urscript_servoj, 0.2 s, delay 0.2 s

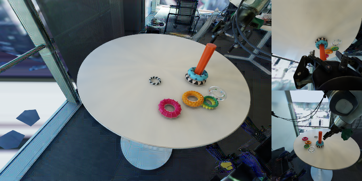R joints -9 26 -17 -103 37 107 -136, 567 -136 154, -3 53 -85, -100 -4 1, 88. Camera 274 497 457, 59 -36 -72, -50 -86 2
servoj([-0.1654, 0.4503, -0.2983, -1.8028, 0.6506, 1.8690, -2.3684])
rq_move(0)

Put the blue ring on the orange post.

halt
